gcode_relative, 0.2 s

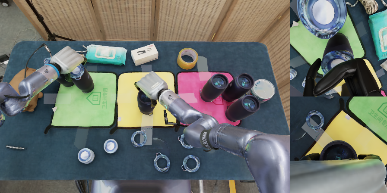R 492 -16 166, -16 20 -97, 75 66 1, 77, tips -10 85 131, -20 147 143, -27 81 91, -40 84 74, -56 80 64. L 597 281 169, -6 -12 -99, 88 -48 0, 79, tips 21 79 134, 33 144 144, 34 79 85, 49 83 74, 61 81 59. Camera 229 -18 865, 35 1 -94, 3 -100 0

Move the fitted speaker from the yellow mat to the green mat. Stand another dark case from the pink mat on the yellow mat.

T1 G91 G1 X0.0 Y-0.3 Z5.6 A0.0 B0.2 C0.0 S84.2
T2 G91 G1 X-0.6 Y0.0 Z5.5 A0.0 B0.0 C0.0 S86.2
